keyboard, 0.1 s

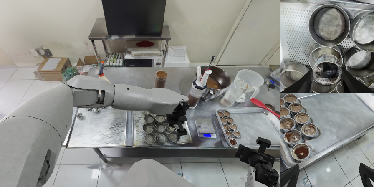R 556 726 211, 47 63 62, 86 -15 -49, 89. L 191 748 369, 1 100 -1, -99 1 -17, 40. Base. Head 31 51. Camera 825, 0 78 63, 100 0 0

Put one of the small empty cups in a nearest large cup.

L> x3
